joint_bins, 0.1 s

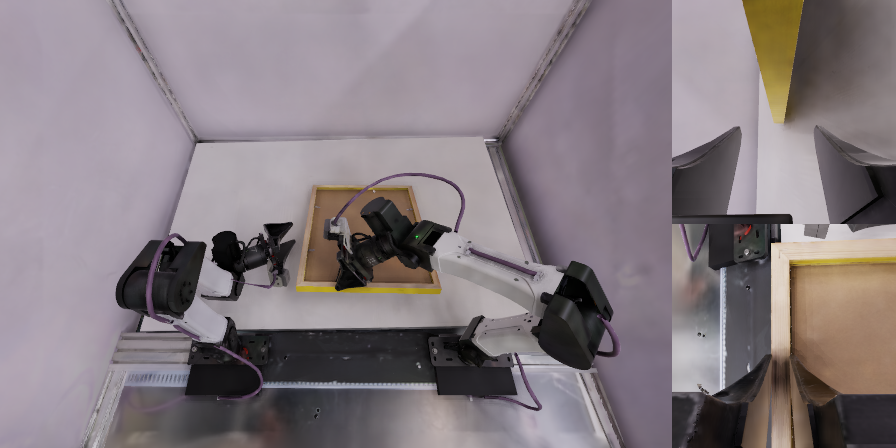R joints 49 80 56 -23 -44 -9, 128 22 173, -21 82 -53, 92 -2 -39, 15. L joints -3 94 9 67 59 86, 294 162 94, 45 -88 -15, -36 -2 -93, 61. Camera -120 10 856, 51 3 -86, 1 -100 -3

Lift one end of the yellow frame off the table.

128 128 127 129 128 129 0 128 128 128 128 128 128 183
